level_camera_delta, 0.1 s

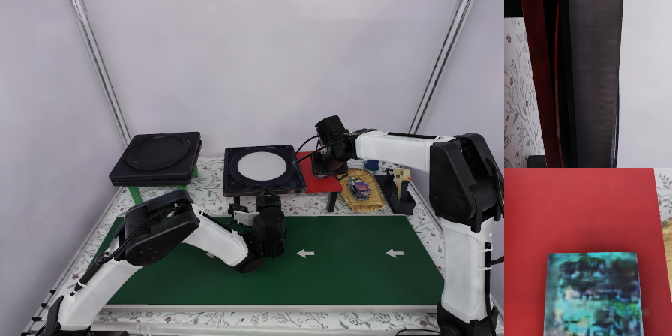R 223 526 681, -1 78 63, 100 0 2, 49. L 28 532 564, -5 -1 100, 2 -100 -1, 41. Camera 667, -1 60 80, 100 2 0

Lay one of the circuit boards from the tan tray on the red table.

R500501499500500500493 L500500500500500500501
